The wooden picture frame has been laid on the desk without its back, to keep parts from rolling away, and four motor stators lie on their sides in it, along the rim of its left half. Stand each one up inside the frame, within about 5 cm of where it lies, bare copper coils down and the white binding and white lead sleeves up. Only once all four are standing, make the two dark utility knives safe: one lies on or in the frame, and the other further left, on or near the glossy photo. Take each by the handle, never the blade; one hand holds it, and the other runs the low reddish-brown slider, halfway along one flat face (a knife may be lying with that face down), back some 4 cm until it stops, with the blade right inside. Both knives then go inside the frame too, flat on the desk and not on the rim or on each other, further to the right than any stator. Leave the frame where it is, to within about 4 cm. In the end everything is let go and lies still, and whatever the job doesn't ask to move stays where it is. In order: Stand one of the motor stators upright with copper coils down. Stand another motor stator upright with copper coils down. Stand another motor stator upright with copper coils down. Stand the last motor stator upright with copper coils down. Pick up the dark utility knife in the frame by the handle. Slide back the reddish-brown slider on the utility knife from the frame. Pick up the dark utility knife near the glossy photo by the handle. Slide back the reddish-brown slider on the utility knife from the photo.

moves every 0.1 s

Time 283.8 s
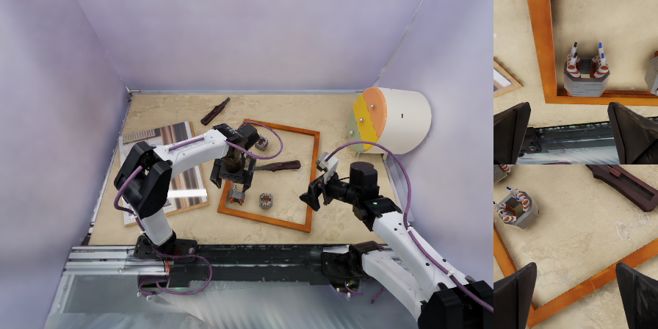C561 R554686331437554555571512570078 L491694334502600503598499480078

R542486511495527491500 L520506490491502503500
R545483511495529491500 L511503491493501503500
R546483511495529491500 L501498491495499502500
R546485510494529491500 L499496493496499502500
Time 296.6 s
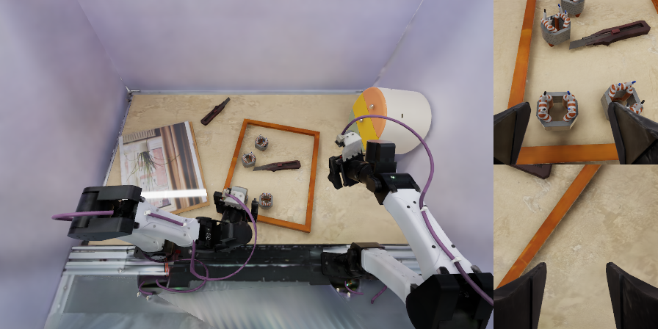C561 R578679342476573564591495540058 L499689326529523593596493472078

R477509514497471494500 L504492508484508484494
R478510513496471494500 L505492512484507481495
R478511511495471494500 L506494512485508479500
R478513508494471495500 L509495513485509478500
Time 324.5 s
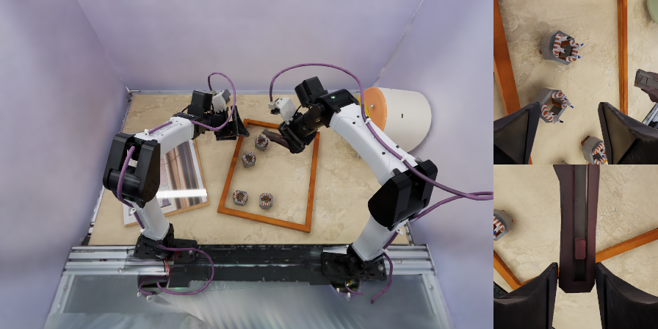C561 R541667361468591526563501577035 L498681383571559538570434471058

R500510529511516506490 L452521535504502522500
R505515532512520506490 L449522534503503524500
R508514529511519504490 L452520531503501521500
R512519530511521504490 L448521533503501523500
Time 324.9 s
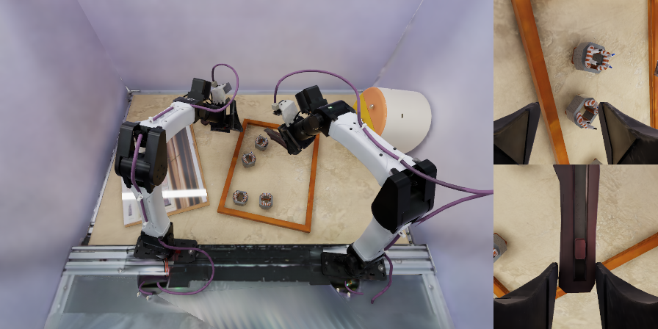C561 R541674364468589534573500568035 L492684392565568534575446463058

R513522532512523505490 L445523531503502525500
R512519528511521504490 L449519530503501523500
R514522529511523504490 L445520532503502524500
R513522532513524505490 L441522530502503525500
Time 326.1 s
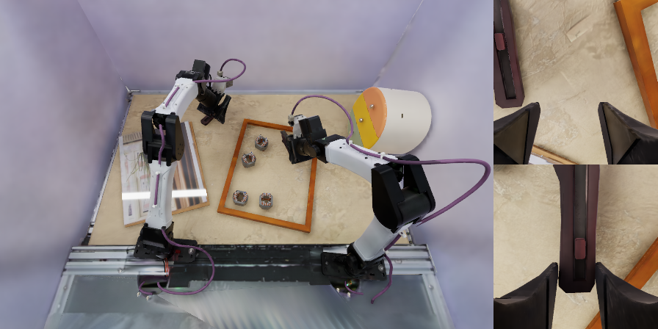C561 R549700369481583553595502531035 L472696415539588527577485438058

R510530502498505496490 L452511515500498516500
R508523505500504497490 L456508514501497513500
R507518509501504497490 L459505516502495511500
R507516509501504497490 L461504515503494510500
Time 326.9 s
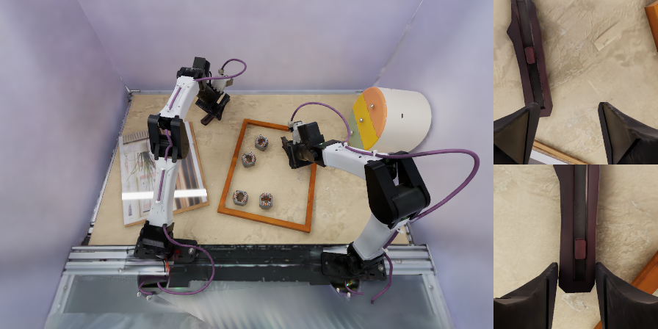C561 R550706368482584551595502530035 L469699422534589529575493434058

R507516506500503497490 L462504511501493508500
R507514507500503497490 L463504507501493508500
R507512507501503497490 L463502506500492508500
R507511507501503497490 L464502505500492507500
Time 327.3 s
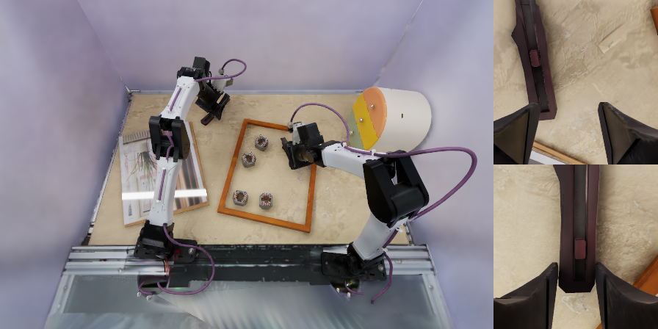C561 R550707368482584551595502530035 L469699423534589529574494433058

R507511507501503497490 L464502505500492507500
R508511506500503497490 L465502505501492507500
R507510505500503497490 L467502505500492507500
R506506504500503498490 L476502503500494506500
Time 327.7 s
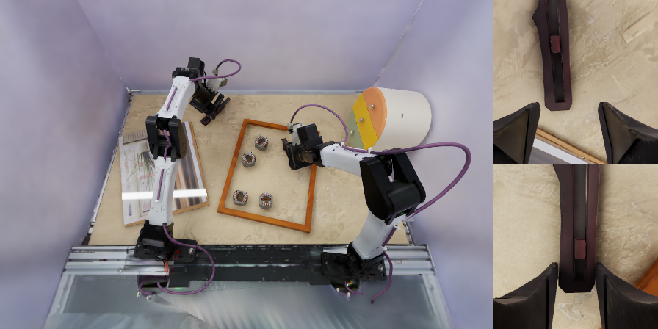C561 R551710369484585551596501529035 L462701424529591530577496437058

R503501503 L490497502501497503500
R502500502 L501496501
L505496500
L505496500
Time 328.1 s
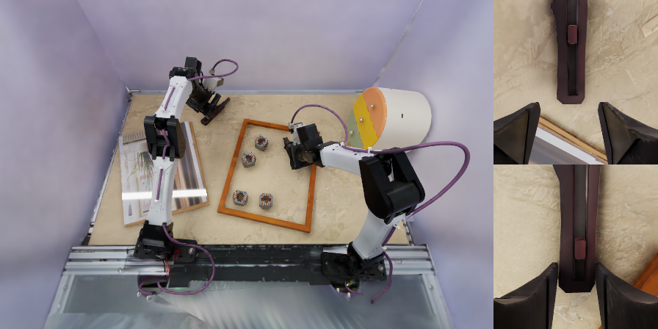C561 R552710370486584552596499527035 L458701425525592531579499439058

L505496500
L504496500
L504496500
L503496501
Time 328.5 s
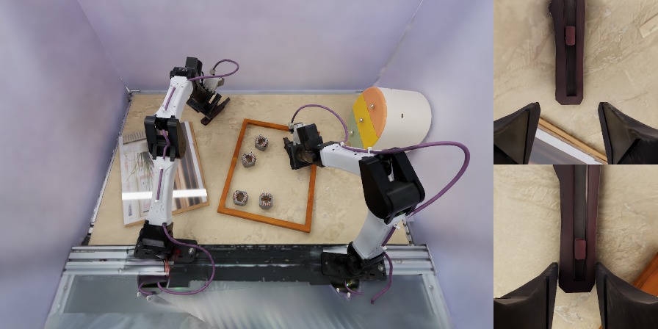C561 R552710370486584552596499527035 L458701425525592531579499439058

L502497501
L502497501
L501497500
L501497500
L501498500
L501498500
L501498500
L501498500
L501498500
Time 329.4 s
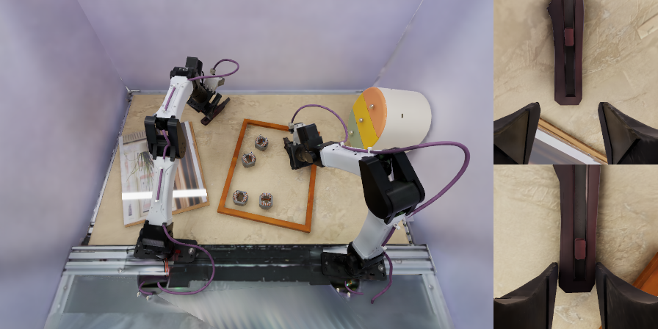C561 R552710370486584552596499527035 L459700425526592531579499439058

L500498501
L500498501
hold
R500499500500499500527
R500499500500499500527
R500499500500499500526 L500498501
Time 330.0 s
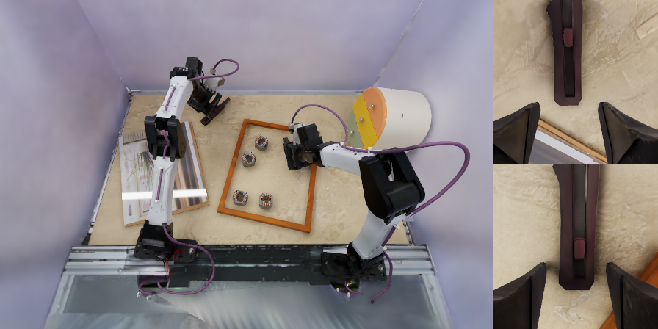C561 R552710370486584552596499527060 L459700425526591531579498439058

hold
hold
hold
hold
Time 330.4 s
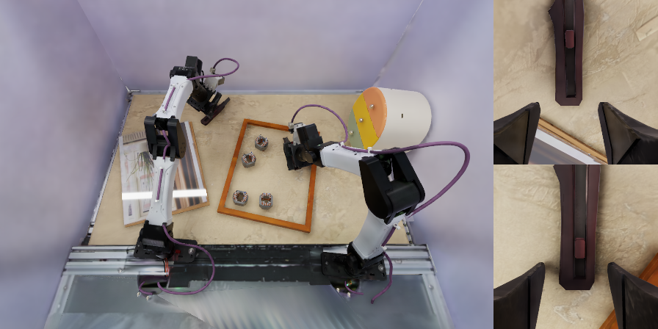C561 R552710370486585552596500527061 L459700425526591532579499439058

R501492498 L499506505503501500500
R502485496498500499500 L497511512506502500500
R503472494497500498500 L497520508505502500500
R504463493497500498500 L496523505503502500500
R504459492 L497522501501502501500
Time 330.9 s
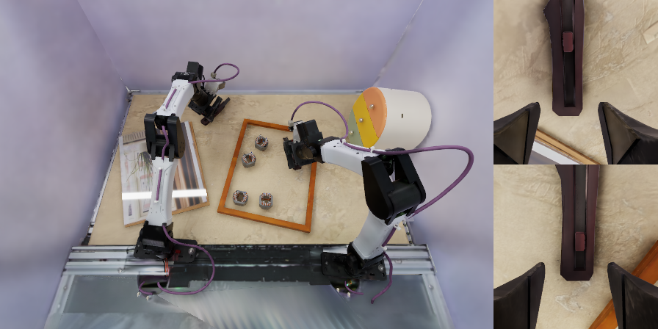C561 R552707369487587548596499527061 L459705425526591532579499439058

R505466491499500499500 L498512503
R503472494500500499500 L497508503
R502477497501500500500 L497509501
R501478500 L497510499
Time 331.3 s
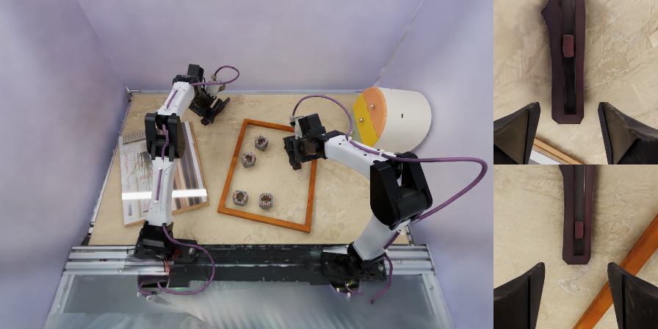C561 R552700368487587547596499527061 L459709425526591532579499439058

R500477502504500501500 L497507500
R500476504505500501500 L497504501
R500476504505500501500 L497502501
R500476504505500501500 L497503500
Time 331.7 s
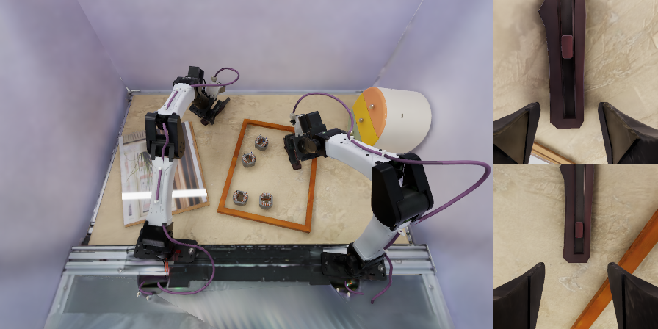C561 R552697369487587548596499527061 L459710425526591532579499439058

R499476505505500501500 L497503500
R500478503505500501500 L497503500
R500480502504500501500 L497502500
R501483501504500501500 L497502500
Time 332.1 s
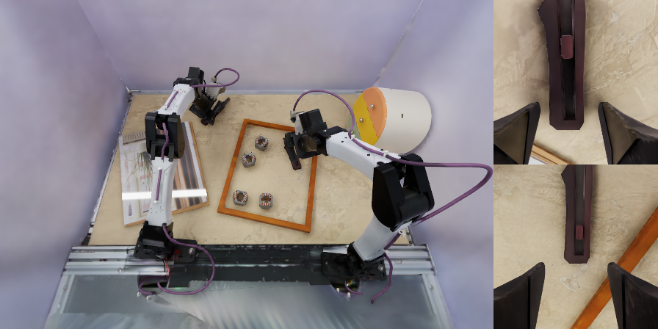C561 R551695370487586549596500527061 L459711425526591533579499439058

R501484501504500501500 L497501500
R501485501504500501500 L497501500
R501485501504500501500 L497501500
R501486501504500501500 L497500500
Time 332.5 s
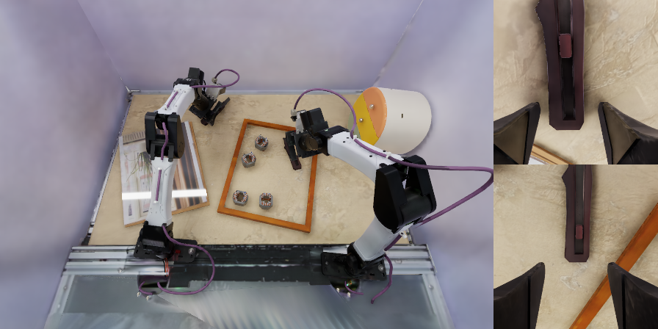C561 R551693370486585550596500527061 L459711425526591533578500438058

R501492500 L497499501
L497500501
R501504499 L498500500
R501506499 L498501499
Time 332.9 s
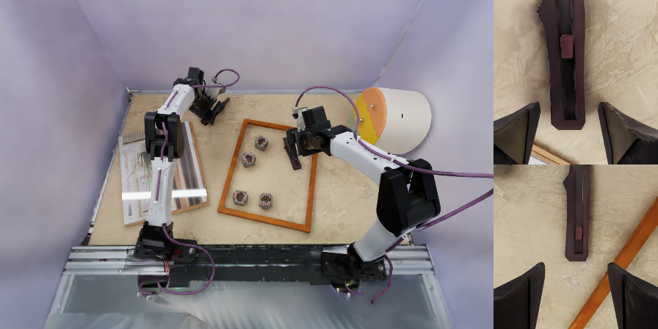C561 R551690370485584553596500527061 L459711425527590533578501437058

R501506499 L498501499
R500506499 L498501499
R500505499
R500505499
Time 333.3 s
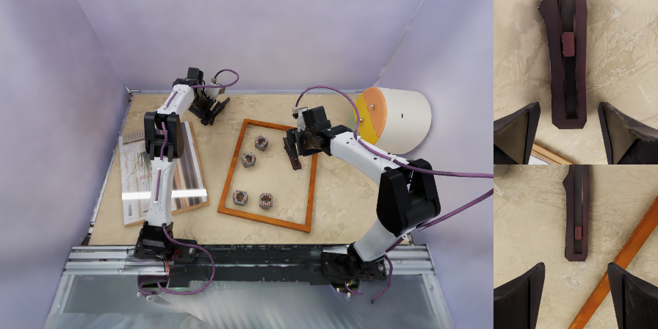C561 R552690370485584553596500527061 L458711425526591533578500437058

R500505499
R500505499
R500505499
R500505499 L501500500499500500460
R500505499 L500500500499500500460
R500505499 L500500500499500500460
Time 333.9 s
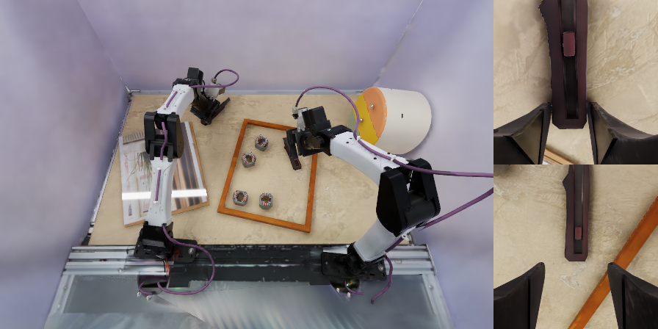C561 R552690370485584553596500527061 L458711425526591533578500437036

R500504499 L500500501500500500465
R500502499 L501500502500500500465
L501501502500500500465
R490498499500501508510 L500489502
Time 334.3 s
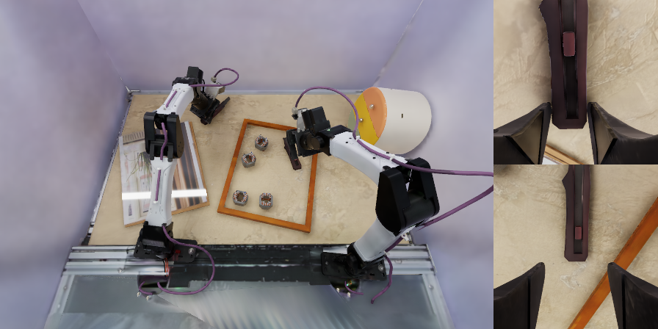C561 R552691370486584552596500527061 L458710425526591533578500437036

R481495500500501516510 L500480500
R476491500500502521508 L505473491
R475487501501503524500 L510472481499500500490
R477484502501504522500 L513476473
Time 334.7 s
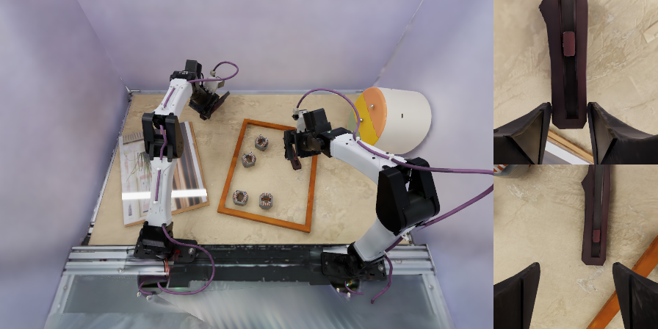C561 R547692369474582550596514526071 L458702424526591533578501437036

R478481502502504522500 L517472465
R478476502503504522500 L523467466501501500490
R479474502503504523500 L525471461
R484474502504503519500 L519480474
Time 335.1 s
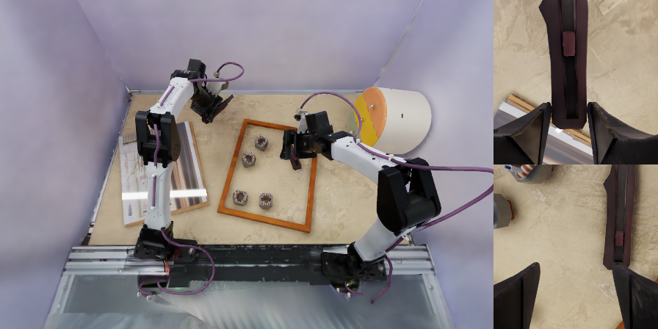C561 R543692369463579550593530522071 L464693413527591531576500436036

R484471503505503519500 L517486473501500500490
R483471503505502519500 L516489472500499501490
R481470502505502521500 L517490462498500501490
R484472503505502518500 L514489471
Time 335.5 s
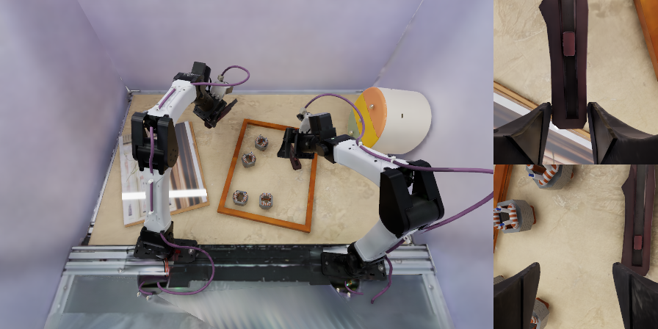C561 R539691368454573551588542519071 L468690404526592529576499435036

R484471503505502518500 L517485470
R484469503505502519500 L517486467501499500490
R483468502505502521500 L517489458499499501490
R486470502505502518500 L515492468
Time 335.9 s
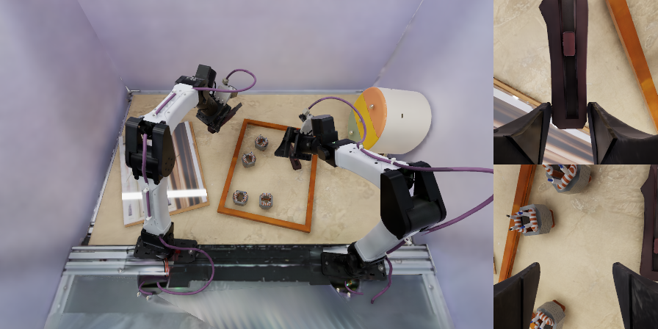C561 R536689368446566552583554517071 L473685394527592529575499434036

R485469503505501519500 L516490469
R484467503505501519500 L514492467499499501490
R484466502506501521500 L515494458
R487468502505501517500 L512495467
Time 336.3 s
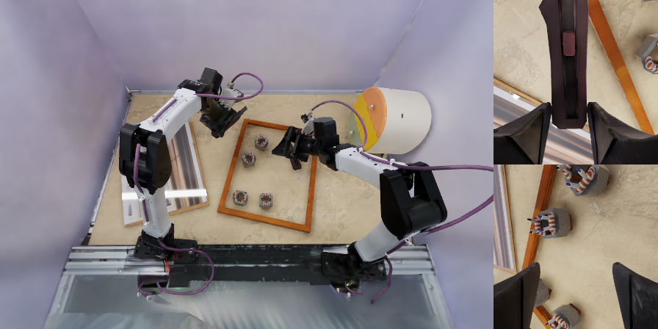C561 R533687368440560553576563515071 L476681386527592529574500433036

R486467502506501518500 L514494464
R486464503506501519500 L512494463499499501490
R485465501506501522500 L513495456498499502490
R488467501505501518500 L510497465
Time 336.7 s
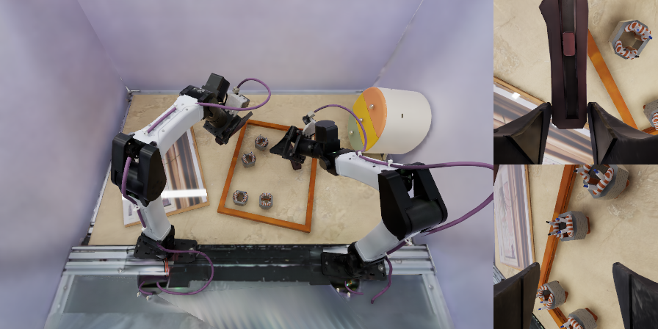C561 R530685367433550555566574513071 L482676375528591529573500431036

R487465501506500519500 L512495464
R487464502506500519500 L510497463498499501490
R486465500506500521500 L511499455497499502490
R489469500505500517500 L509500464498500502490
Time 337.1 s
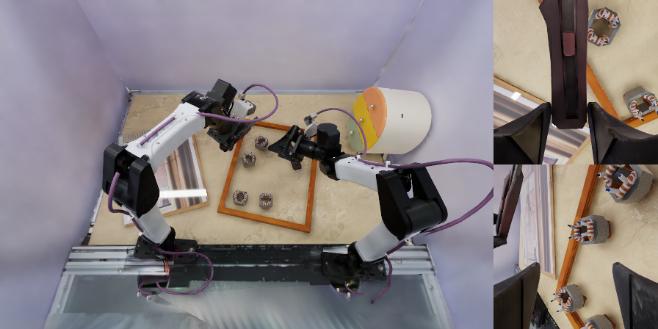C561 R527681367428539557555583513071 L487672365529591529571500430036

R487469499505500519500 L512497465499502501490
R485469498504500522500 L513498466500504501490
R486473497503500521500 L511501469499504501490
R484474496502500523500 L507504476499502502490
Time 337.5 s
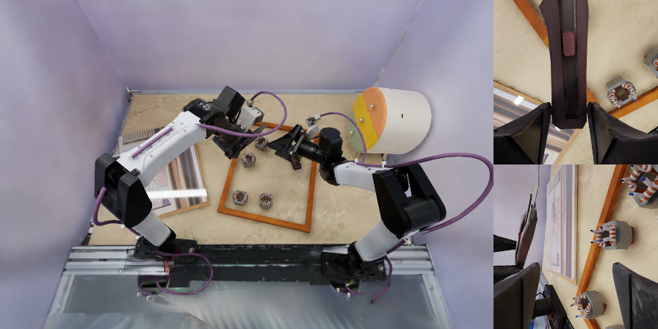C561 R526677367424526560541590513071 L492668356532590529567500426036

R483471495502500526500 L501507488
R480469492502500529500 L496511494498498502490
R479468490501499531500 L495513495498498503490
R482474491500499525500 L496512495498498502490
